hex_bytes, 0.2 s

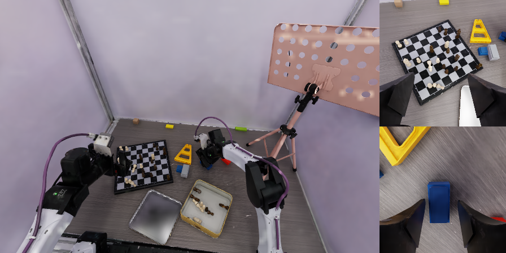R 111 799 532, -36 84 40, 74 0 68, 54. L -260 581 392, 28 37 89, 96 -6 -28, 86. Camera 828, 2 71 71, 100 -3 0

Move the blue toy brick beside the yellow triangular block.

7DD7F382B80D7E77FC5FA800800800800800800000
